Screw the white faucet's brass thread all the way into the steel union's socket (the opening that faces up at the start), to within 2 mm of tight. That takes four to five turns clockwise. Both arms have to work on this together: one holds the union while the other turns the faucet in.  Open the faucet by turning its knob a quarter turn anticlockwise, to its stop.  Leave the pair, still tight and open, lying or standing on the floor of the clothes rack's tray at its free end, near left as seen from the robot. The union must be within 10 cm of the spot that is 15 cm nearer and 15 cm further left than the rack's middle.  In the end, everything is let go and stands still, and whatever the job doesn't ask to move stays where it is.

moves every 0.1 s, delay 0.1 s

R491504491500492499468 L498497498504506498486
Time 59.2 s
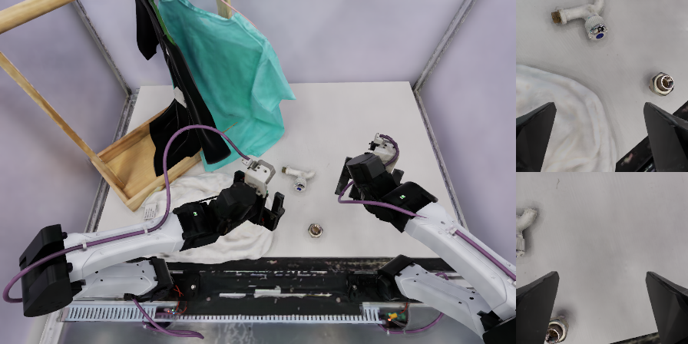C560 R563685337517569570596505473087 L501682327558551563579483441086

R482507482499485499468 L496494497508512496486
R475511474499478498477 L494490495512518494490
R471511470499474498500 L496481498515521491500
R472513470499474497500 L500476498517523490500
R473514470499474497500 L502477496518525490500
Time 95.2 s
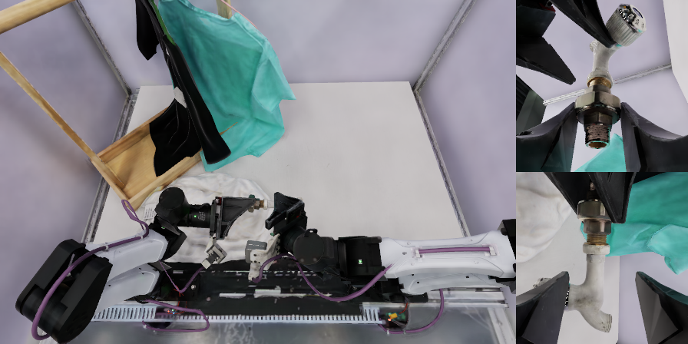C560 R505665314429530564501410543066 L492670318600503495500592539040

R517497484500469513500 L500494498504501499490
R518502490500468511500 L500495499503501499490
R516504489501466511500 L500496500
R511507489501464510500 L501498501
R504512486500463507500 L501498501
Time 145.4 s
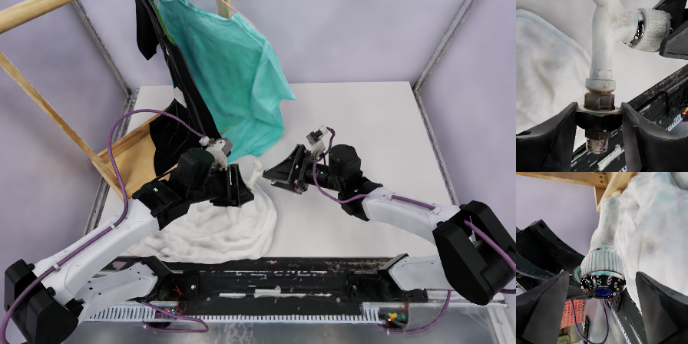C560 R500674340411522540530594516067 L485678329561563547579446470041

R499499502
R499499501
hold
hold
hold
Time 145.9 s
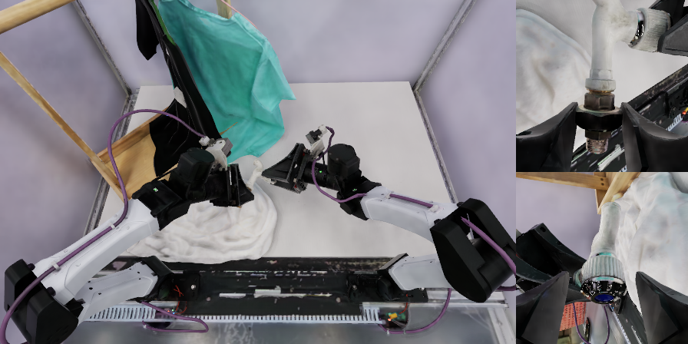C560 R499674340411522541530594515067 L485678329561563547579446470041

hold
R500501500500500500460
R500501500500500500460
R500501500500500500460
R500500499500500500464
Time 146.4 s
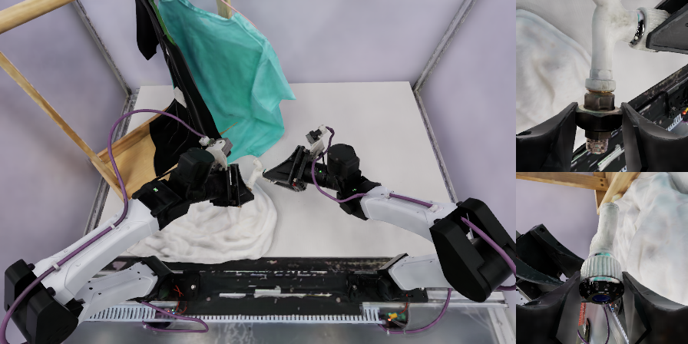C560 R499674341411522541530594515038 L485678329561563547579446470040

R500500499500500500464
R500500499500500500464
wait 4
R500501499516496493490
R500501499532493485490
R500500499547489478490
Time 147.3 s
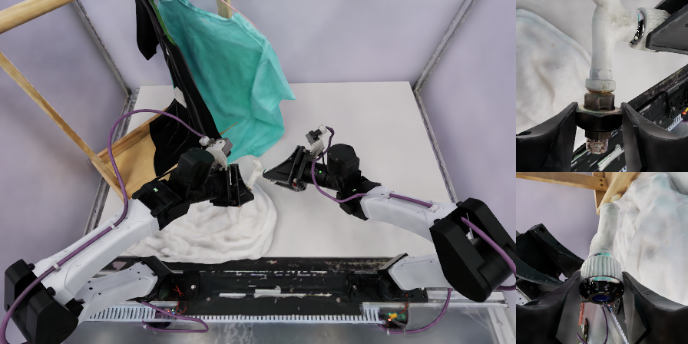C560 R499675340411521541533592523038 L485678329561564547579446471040

R501499500555488474490
R502498500559487472490 L501498501
R502498500560487471490 L501498501
R502498501561486470490 L501498501
R503499501561487470490 L501498500
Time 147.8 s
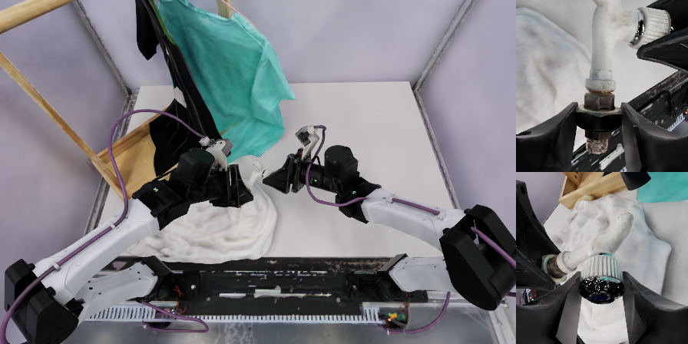C560 R499675341411521541546546575038 L485678329561564547579447470040

R503499502552489474490 L501498500
R503499502542491479490 L501498500
R503499501534492482490
R503500500530493484490
R503500499528493485490
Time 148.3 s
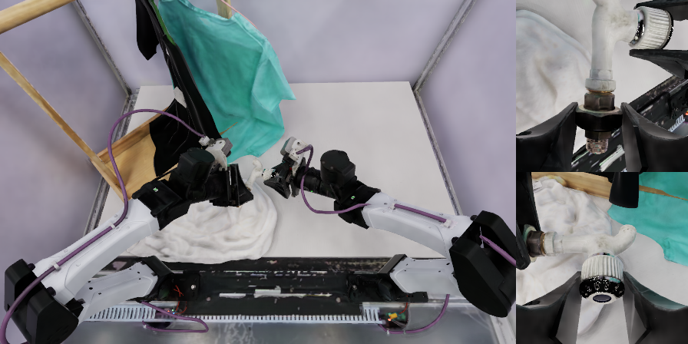C560 R499675341411521541541493591038 L485678330560564548579447470040

R503501499527494486490
R503502498526494486490
R503502498526494487490
R503503498526494487490 L501501498
R500500500500500500490 L501502499
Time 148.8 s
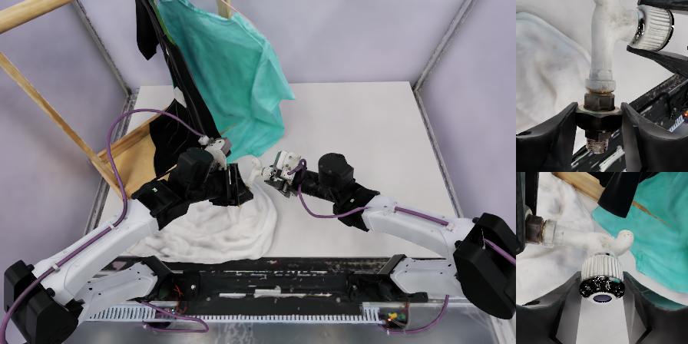C560 R499673342411521541533464588038 L485677330561563548579446470040

R500500500500500500490 L500502499
R500501499497500501490
hold
hold
R500500500499500500520
R500501500499500500520
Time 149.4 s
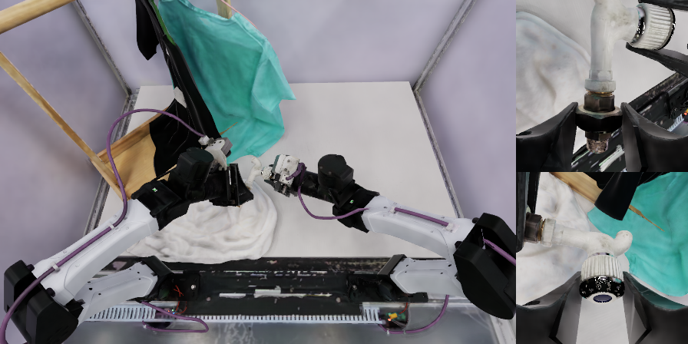C560 R499673342411520542532463587046 L485677330561563548579446470040

R500501500499500500519
L499503499
L498504499
L498504499
L498504499
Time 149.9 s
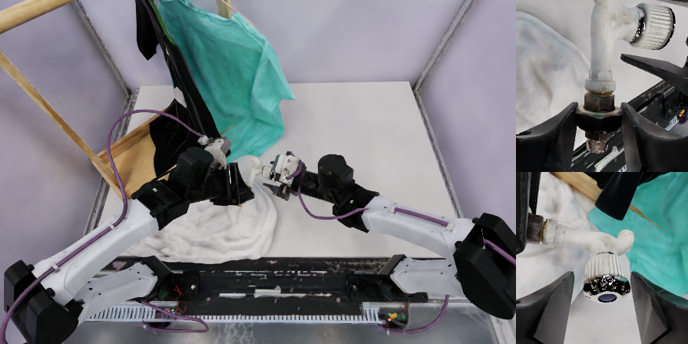C560 R499673342411520542533463587057 L485677330562562548578444472040

R510499496 L498504499
R519497492 L498503499
R527495488 L498504499
R532497483 L498503499
R532504484498500498500 L483504498499494505490
R529511484496499497500 L468503498499489507490
R525516485495498496500 L459503497499485508490
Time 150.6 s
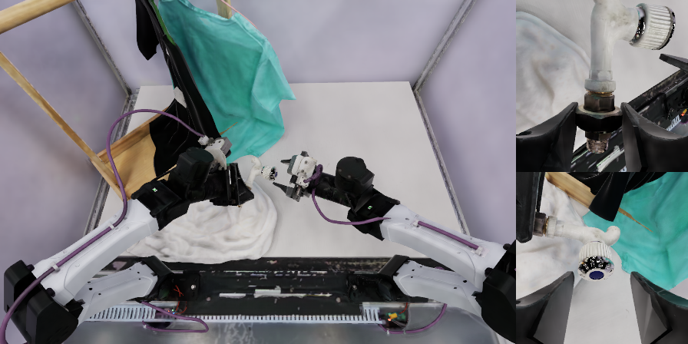C560 R507666338411515543535462585057 L484677329560564549580447472040

R517517489495498495500 L451502498499482509490
R510517491496498496500 L445506500498479511490
R506518493496498496500 L447511500496480512490
R505517495497499496500 L446513501495479513490
R505516496497499496500 L445512502495479512490
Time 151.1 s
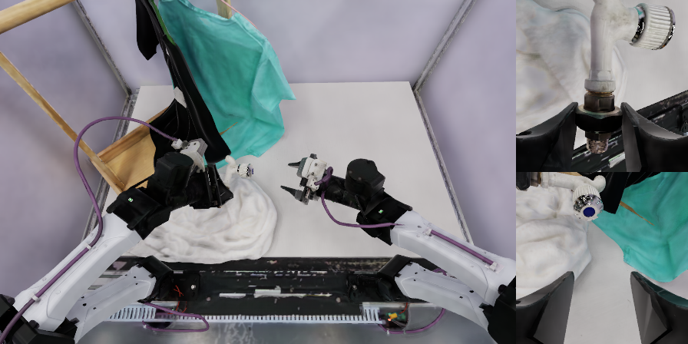C560 R510666336411517542534463587057 L468676329544568559588454488040

R505515496498499496500 L448510502496480511490
R505513497498499497500 L447510506497480512490
R504507498 L448510508498480512490
R502502499 L452511510498482512490
R500498500 L451512513498481512490
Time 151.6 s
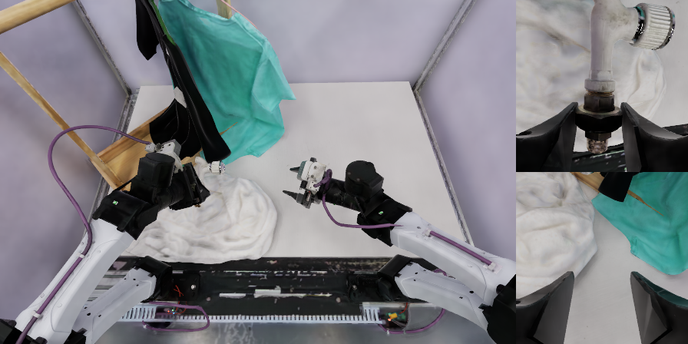C560 R512671335411521541532465588057 L451678332522573565593464510040

R500498500 L452514515497481512490
L454515515497482512490
L454516518497481512490
L454516522498481512490
L457513522500481512490
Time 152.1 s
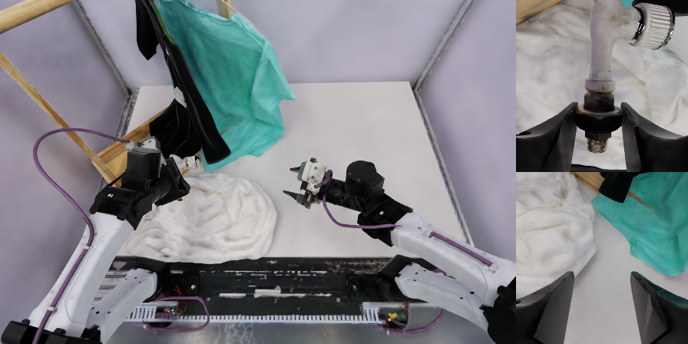C560 R512670335411521541532464588057 L436682338500576564592474530040

L455513524501480512490
L454514525501480513490
L455511524502480512490
L453512525501479513490
L454511523501479513490
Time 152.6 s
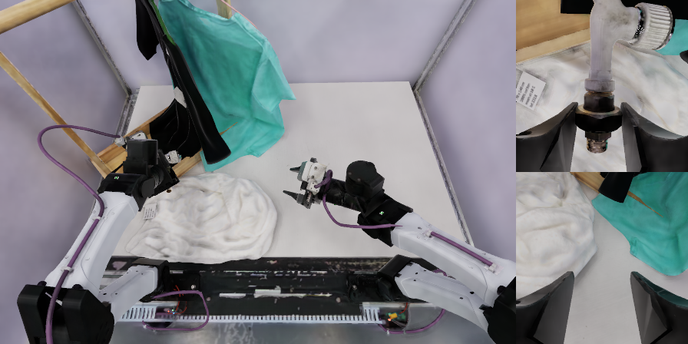C560 R512670335411521541532464588057 L424689347479577560587486548040

L455509523501480512490
L464502517503483510490
L468497516504485509490
L471492516505486508490
L471493516505485508490
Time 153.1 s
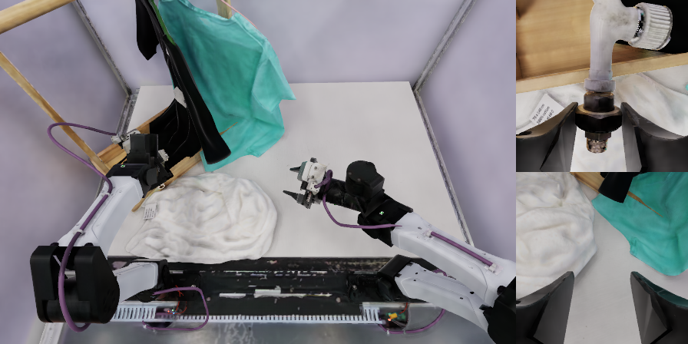C560 R512670335411521541532464588057 L415695352465576554581495558040

L471493514504485507490
L474491513505486507490
L476489512505487506490
L477489511505488506490
L478490510505488506490
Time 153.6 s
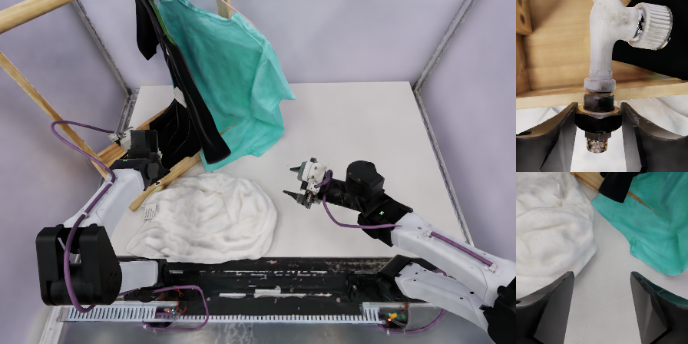C560 R512670335411521541532464588057 L410696355458575551577499564040

L477490509505488506490
L479490508504488505490
L481489506504490504490
L483488505504491504490
L485488503504491504490
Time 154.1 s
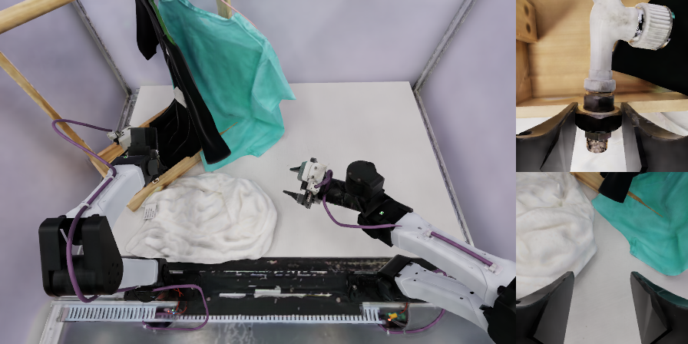C560 R512670335411521541532464588057 L408697357455574550574500567040

L486488503504492504490
L486488503504492504490
L487490502503493503490
L491494500502494502490
L495498499501497501490
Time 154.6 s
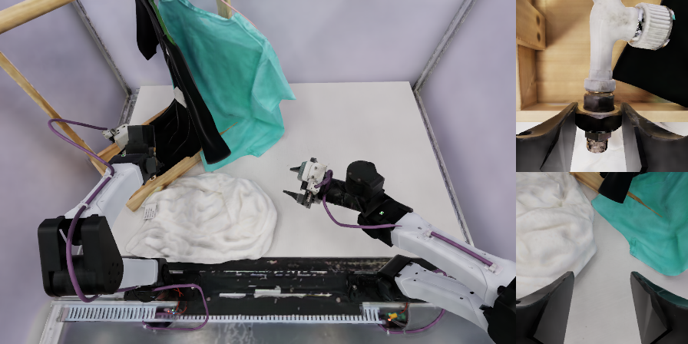C560 R512670335411521541532464588057 L404694358450571549570500571040

hold
hold
L501501499
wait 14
L492508507
L482514515500499500490
L475522522
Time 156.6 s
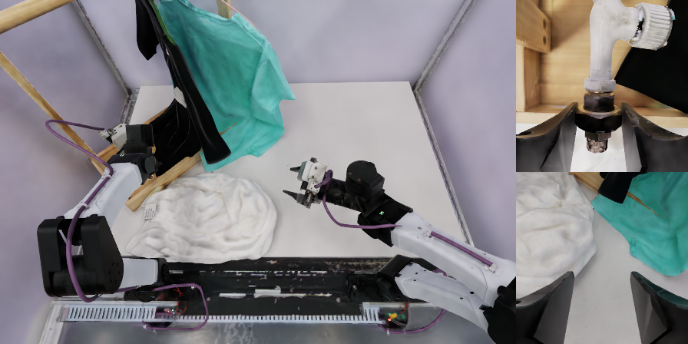C560 R512670335411521541532464588057 L402695358449571549568499573040

L474526527
L484517525
L490513522504502501490
L494511519505502501490
L494514516504501501490
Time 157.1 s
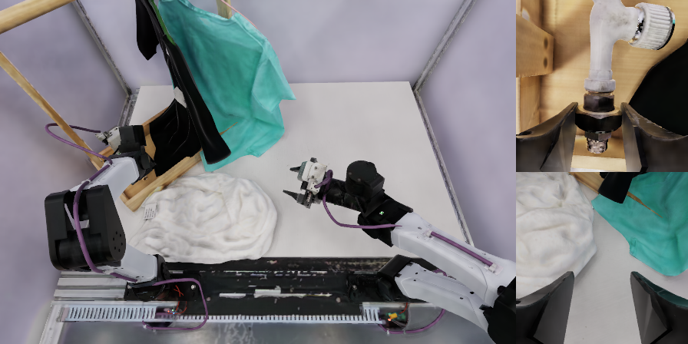C560 R512670335411521541532464588057 L395704364448572546567500574040

L494518511
L497519506
L499518503
L501517501
L501517500
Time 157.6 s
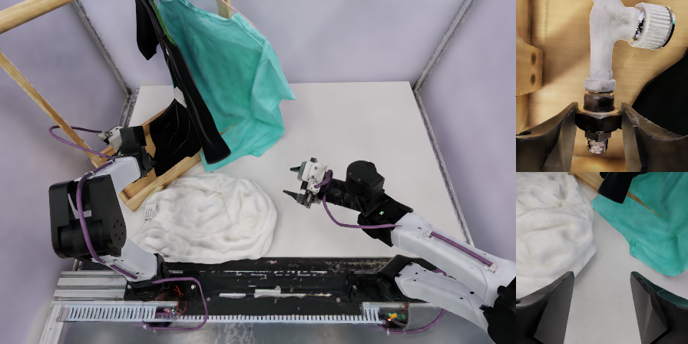C560 R512670335411521541532464588057 L393708366448571547567500574040

L501518500
L501518499
L501516499
L501513498
L501510499
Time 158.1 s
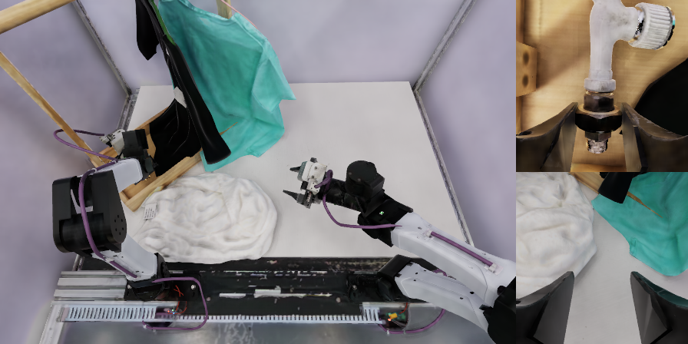C560 R512670335411521541532464588057 L393711366448571548567499574040

L501509498
L501509498
L502510497
L501509497
L501506498
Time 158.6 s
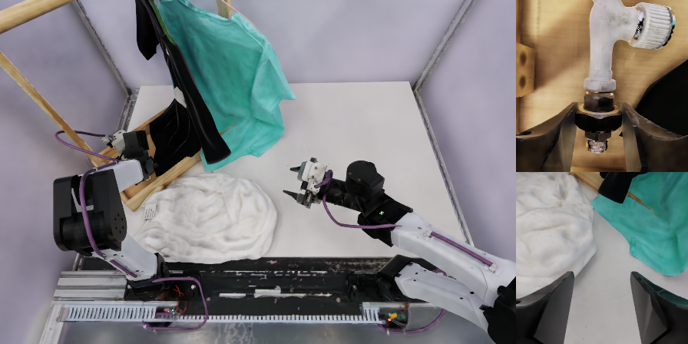C560 R512670335411521541532464588057 L393712367448570548567499574040

L501505497
L502504496
L502504496
L502504496
L502504496
L502504496
L501504496
L501504496
L501504496
L501503496
L501503496
L501503497
L501503497
L501502497
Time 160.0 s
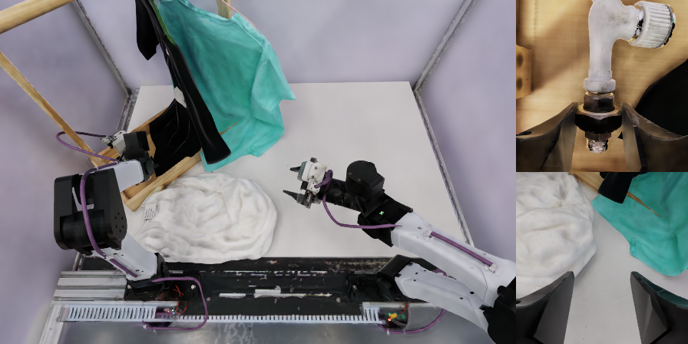C560 R512670335411521541532464588057 L393713367448570549567499574040

L501502497
L500500498
hold
L499498501
L499498502
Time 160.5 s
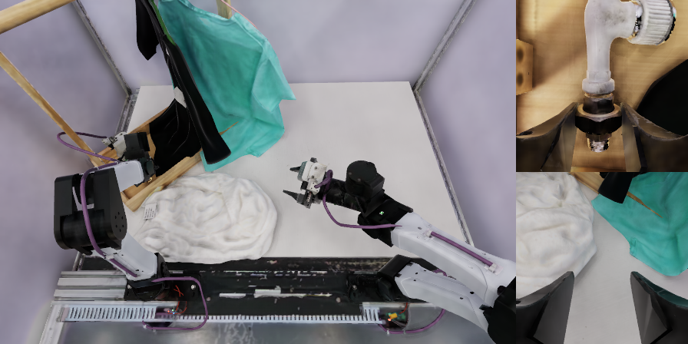C560 R512670335411521541532464588057 L394714366448571547567500574040

L500498502
L499497502
L499495502
L498495502501500501516
L499495502501500501516
L499495502501500501515
L498494505
L498493506504499501500
